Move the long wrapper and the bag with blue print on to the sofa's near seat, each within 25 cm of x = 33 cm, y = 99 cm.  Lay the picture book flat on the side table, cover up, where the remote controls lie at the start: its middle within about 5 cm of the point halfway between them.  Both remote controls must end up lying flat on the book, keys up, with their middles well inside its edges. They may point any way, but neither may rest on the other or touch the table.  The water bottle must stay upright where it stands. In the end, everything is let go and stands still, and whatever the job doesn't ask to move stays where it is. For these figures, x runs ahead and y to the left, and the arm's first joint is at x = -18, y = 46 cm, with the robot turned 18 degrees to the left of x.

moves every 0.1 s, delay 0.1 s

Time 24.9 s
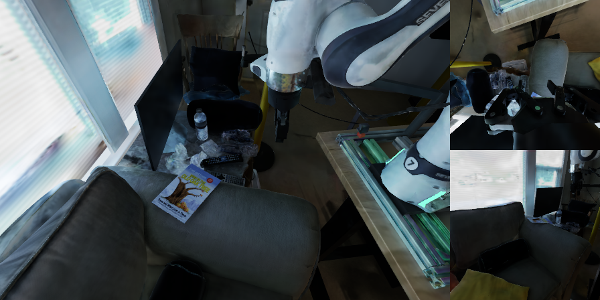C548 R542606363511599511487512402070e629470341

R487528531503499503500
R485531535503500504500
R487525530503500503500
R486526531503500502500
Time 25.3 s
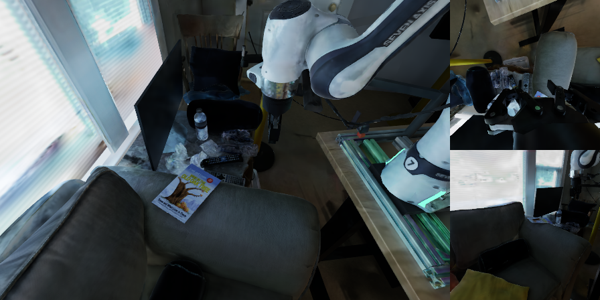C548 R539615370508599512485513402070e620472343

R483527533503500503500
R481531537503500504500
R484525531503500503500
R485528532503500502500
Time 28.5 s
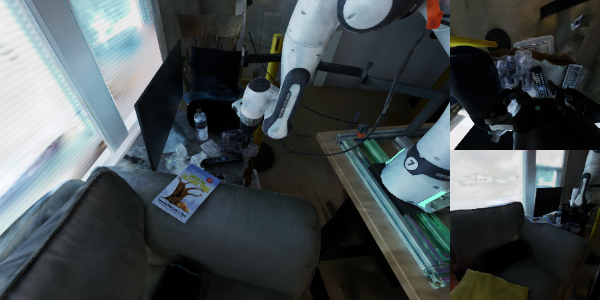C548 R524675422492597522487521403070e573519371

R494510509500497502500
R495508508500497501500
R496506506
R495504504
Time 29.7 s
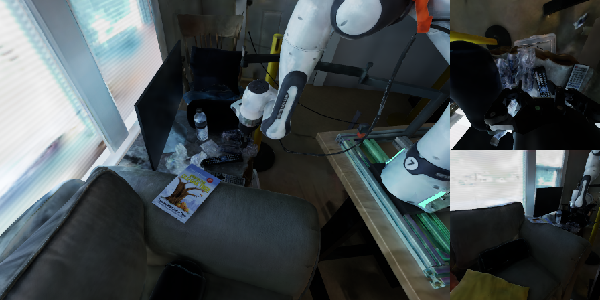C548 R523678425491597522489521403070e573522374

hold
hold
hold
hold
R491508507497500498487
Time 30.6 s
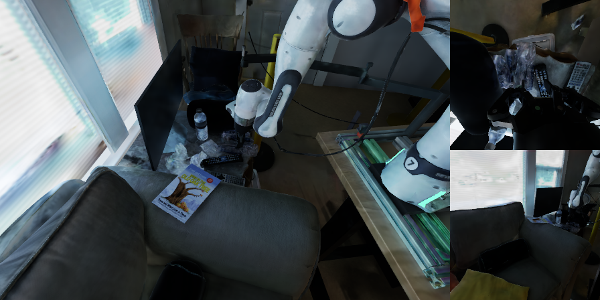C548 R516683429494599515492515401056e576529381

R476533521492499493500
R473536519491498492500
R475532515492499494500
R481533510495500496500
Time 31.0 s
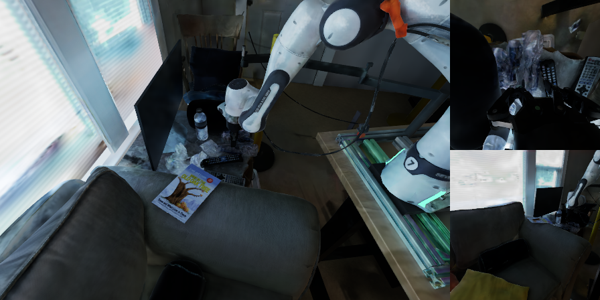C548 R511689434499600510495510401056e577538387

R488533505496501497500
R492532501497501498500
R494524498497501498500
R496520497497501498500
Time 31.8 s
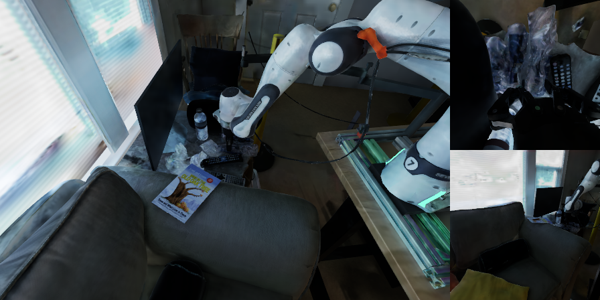C548 R508701437500600509496509400056e577554389

R499513494497501498500
R499513494497501498500
R499510494497501498500
R500507494498501498500
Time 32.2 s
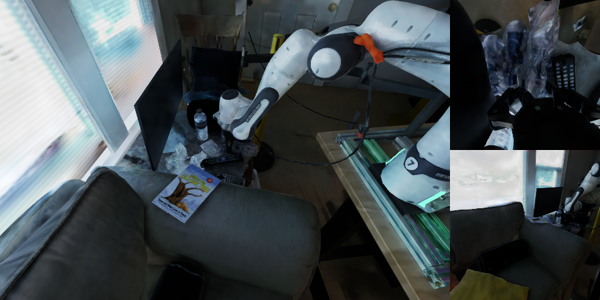C548 R508704437500600509496509400056e577557388

R500505494498501498500
R500503494497501498500
R499502494498501498500
R500502493497501498500
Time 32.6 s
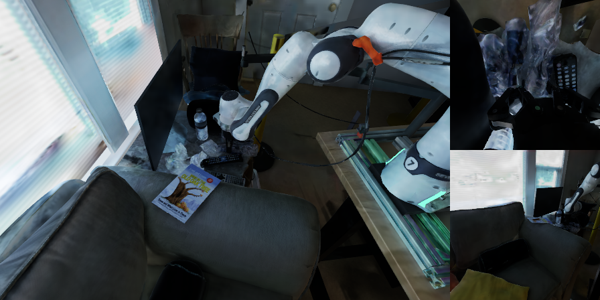C548 R508705437500600508495508400056e577558388

R500502494
R499502495
R499501497
hold
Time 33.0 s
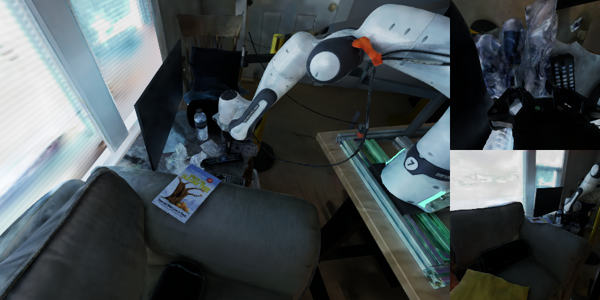C548 R507705436502600506495506400056e577558388

hold
hold
R501500501
R501500501
R501500501
R501499501
R501499501
R501500501
R501500501
R501499501
R501499501
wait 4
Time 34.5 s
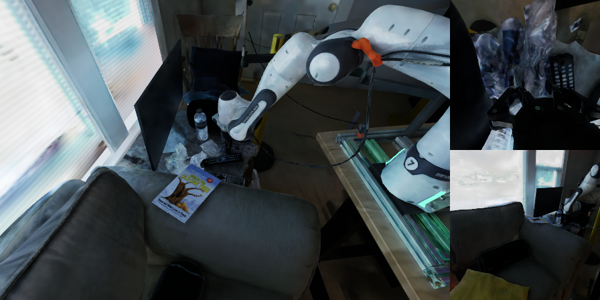C548 R507705436502600506495506400056e577559388

R500499500501500500460
R500499500501500500460
R500499500501500500460
R500499500500501501460
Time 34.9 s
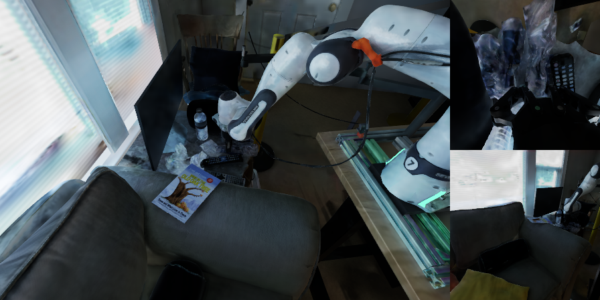C548 R507705436502600507495507400034e577559388

R500500499500501501466
R500500499500501501466
R500500499500501501466
hold
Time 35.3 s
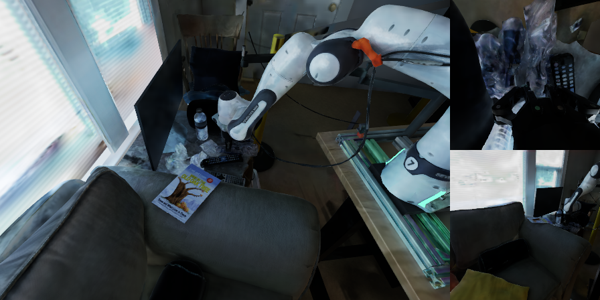C548 R507705436502600507495507400034e577559388

hold
hold
hold
hold
hold
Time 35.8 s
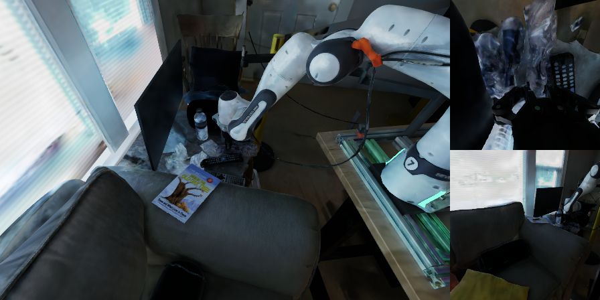C548 R507705436501600507494507400034e577558388

hold
hold
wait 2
R517488499
R532475498
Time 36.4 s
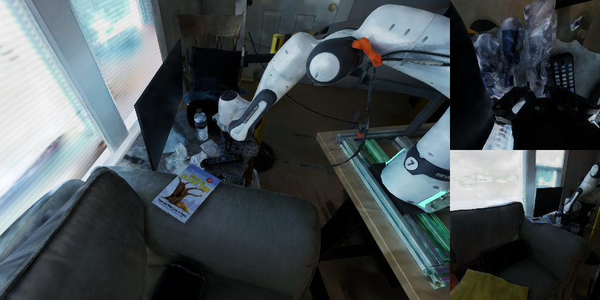C548 R509705436501600507494507400034e577554388

R534460485501499499490
R529447473502499498490
R515438455503498497490
R503435442504497496490
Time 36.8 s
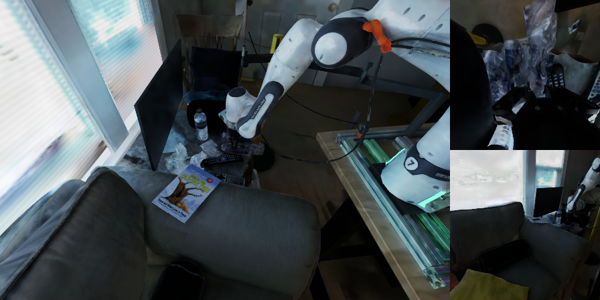C548 R515696432500600507493507401034e576543386

R497436434505496496490
R495440432506496496490
R497450441505496497490
R498458450504497498490
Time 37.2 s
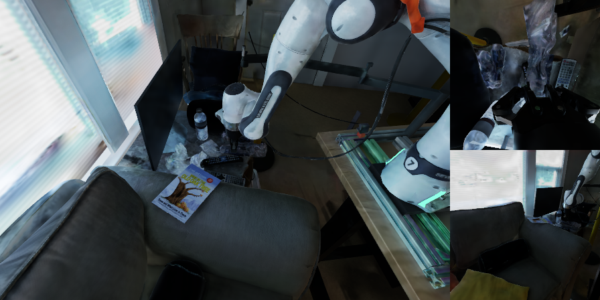C548 R512678409503599511495511401034e573524373

R498465458503497499490
R499475473502497499490
R497478473502497499490
R495480470502498499490
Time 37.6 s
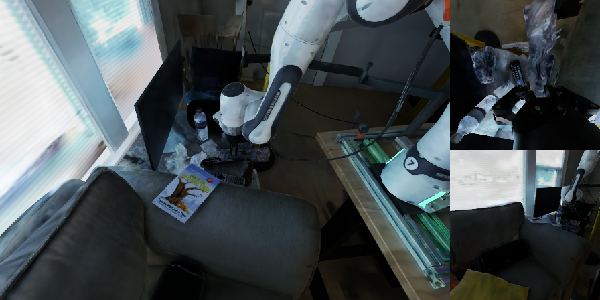C548 R513672399504599511496512401034e573515365

R492479464502498500490
R492481470503497500490
R492481468503497500490
R492480466503497499490
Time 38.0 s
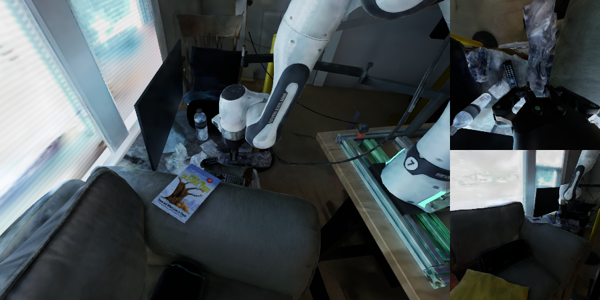C548 R512668386504599512496512401034e573510359

R491480462502498499490
R491482470502498499490
R493483469502498499490
R494484466502498499490
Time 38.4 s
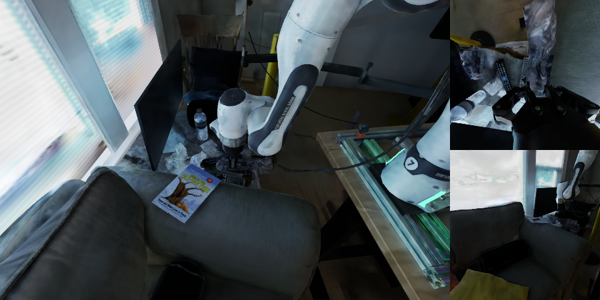C548 R511664376503599512496512401034e573507353

R495484460502498498490
R494486467502498498490
R495486465502498498490
R496487464
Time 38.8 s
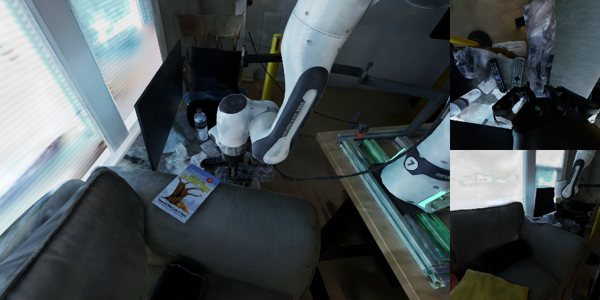C548 R510662363503599512496512401034e574504347

R496488459501498499490
R496489467
R496491464500498499490
R496492461
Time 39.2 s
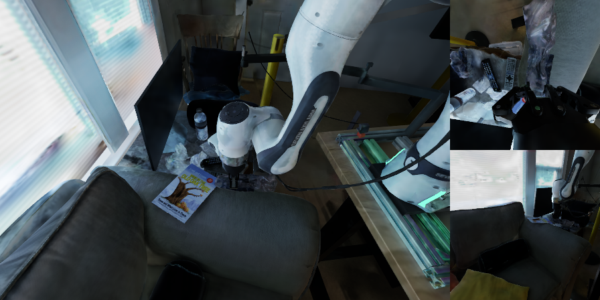C548 R511660353502599512497512401034e575502341

R497493455
R496494462
R496494459499499499490
R496494458
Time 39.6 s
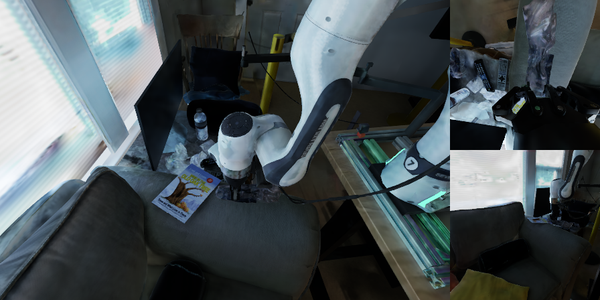C548 R512660341502599511497511401034e575501336

R496494454
R496494462
R496495459499499499490
R497495457
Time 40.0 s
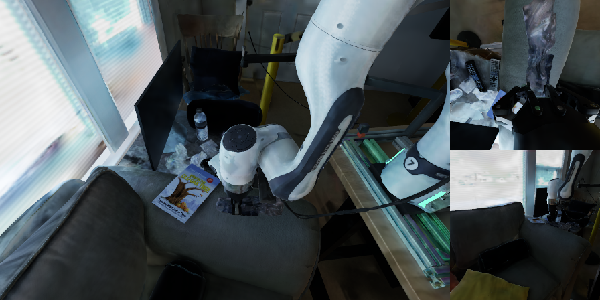C548 R513660331502600510497510401034e576501332

R497495452
R496495460
R496497458499499498490
R495498457
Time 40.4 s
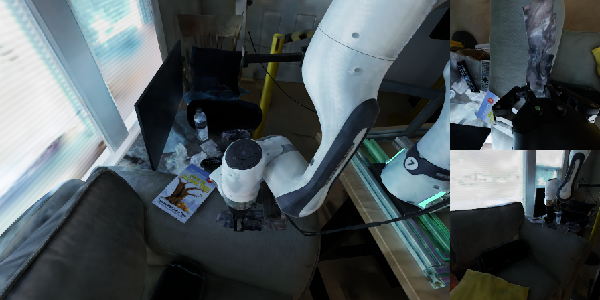C548 R514660317502600508497508400034e576501327

R494500453499499499490
R493500461
R491505458
R490510456499499499490
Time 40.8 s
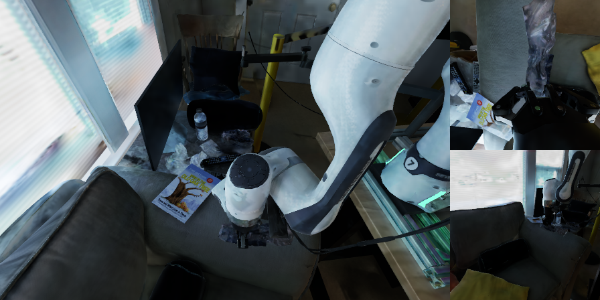C548 R516660308501600507497507400034e577502323

R489515451
R488515459
R487521459
R486525458499499499490
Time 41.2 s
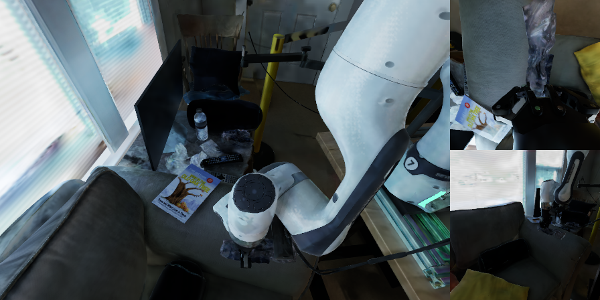C548 R517663297501600506497506400034e576504318

R486529454
R486525460
R486530461
R485534461
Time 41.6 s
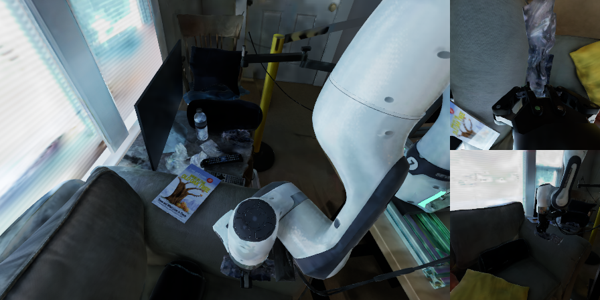C548 R517670286502600505497505400034e574511312

R485538458499499500490
R485533464
R485537465
R484541465
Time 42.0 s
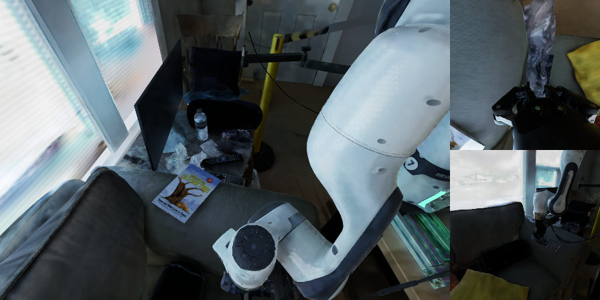C548 R517678279502600505497505400034e572518308

R483545464
R484539468498499501490
R485542468
R484544467
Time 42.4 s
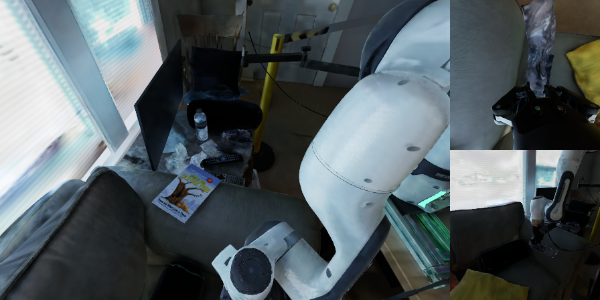C548 R517687273503600504497504400034e570528304

R484548465
R485541468
R486543468
R486545467498500501490
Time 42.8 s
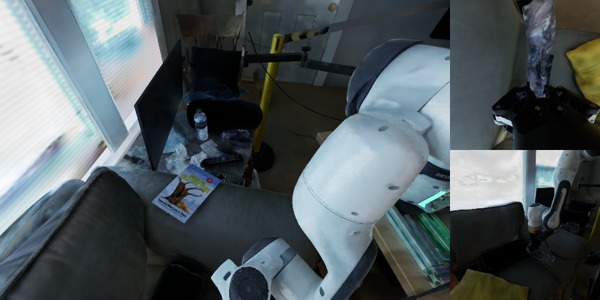C548 R516699266502600503498503400034e569540300

R486549465
R488542470
R489544469
R489545469499500500490
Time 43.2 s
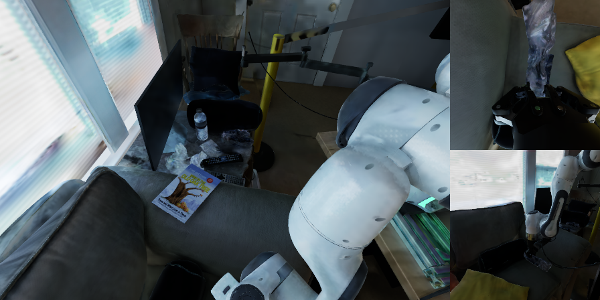C548 R515710260501600502497502400034e569552298

R489547467
R490541471
R490539473
R490534476499500499490
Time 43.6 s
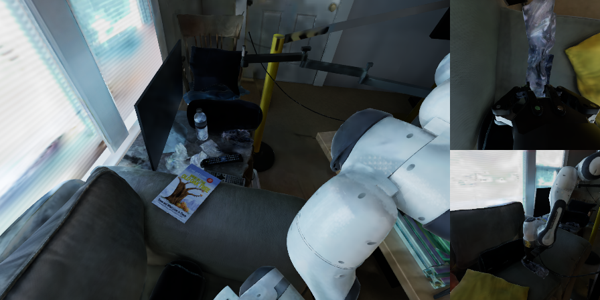C548 R514720254501600501497501400034e571564296

R491531478
R492527480
R493524483
R494520484
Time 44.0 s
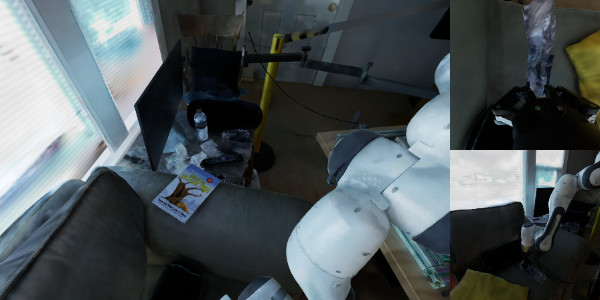C548 R513726251501600501497501400034e574573296

R494518486
R495516487
R496515487
R496515488
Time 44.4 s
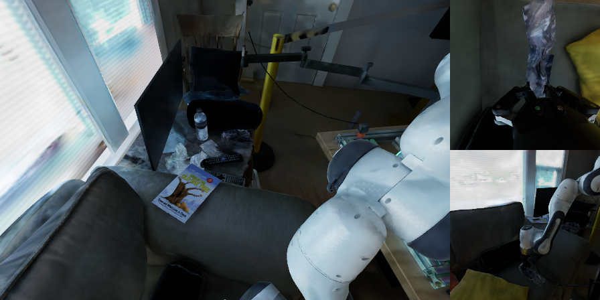C548 R513728249500600501497501400034e575578296

R497513489
R497510491
R498507493
R498505494
